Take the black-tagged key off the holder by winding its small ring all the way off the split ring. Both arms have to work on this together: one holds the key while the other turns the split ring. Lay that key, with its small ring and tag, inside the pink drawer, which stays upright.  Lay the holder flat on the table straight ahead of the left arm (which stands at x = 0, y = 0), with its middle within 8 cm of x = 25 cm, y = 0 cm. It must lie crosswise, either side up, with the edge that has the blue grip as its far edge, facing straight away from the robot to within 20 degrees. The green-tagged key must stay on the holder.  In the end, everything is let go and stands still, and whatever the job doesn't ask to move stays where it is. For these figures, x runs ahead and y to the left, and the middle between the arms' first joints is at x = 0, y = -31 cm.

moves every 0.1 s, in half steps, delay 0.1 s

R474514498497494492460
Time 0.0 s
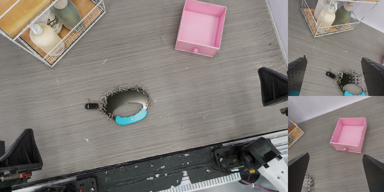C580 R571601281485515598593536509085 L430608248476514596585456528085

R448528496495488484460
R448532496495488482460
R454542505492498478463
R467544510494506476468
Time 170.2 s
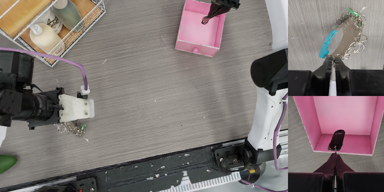C580 R556650340488598515593516468002 L442638262525597502510500400003

hold
hold
hold
hold
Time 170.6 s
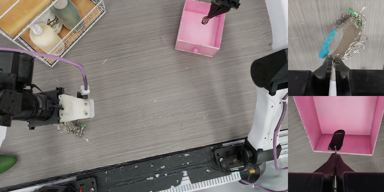C580 R556650340488598515593516468002 L442638262525597502510500400003

hold
hold
hold
hold
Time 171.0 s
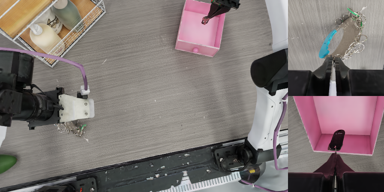C580 R556650340488598515593516468002 L442638262525597502510500400003

hold
hold
hold
hold
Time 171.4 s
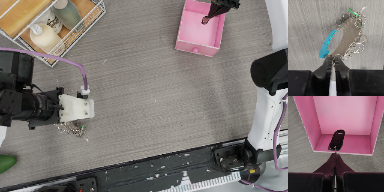C580 R556650340488598515593516468002 L442638262525597502510500400003

hold
hold
hold
hold
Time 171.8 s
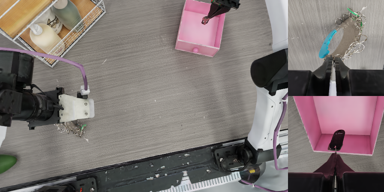C580 R556650340488598515593516468002 L442638262525597502510500401003

hold
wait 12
R498526506 L473508490498500504499
R499552510502500502499 L447514482499500508499
R497572512 L426526471497500512499
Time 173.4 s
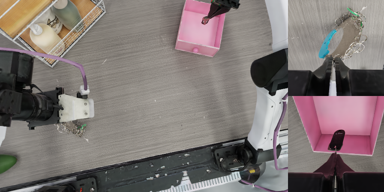C580 R556652340488598514593516468002 L441638262525597503511500401003

R497566516508500503499 L417540460495502514499
R492532527521500507499 L423552455493506517499
R490518529525500508499 L427560457491506517499
R490506523523500506499 L429566463493506517499
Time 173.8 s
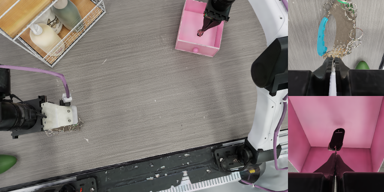C580 R556669338489599506594512467002 L429641257519598504515501401003

R489502517520500505499 L431572467493506517499
R491506509514500503499 L436576470493504517499
R492516497510500501499 L440578474493504519499
R493524486 L446580480495502516499
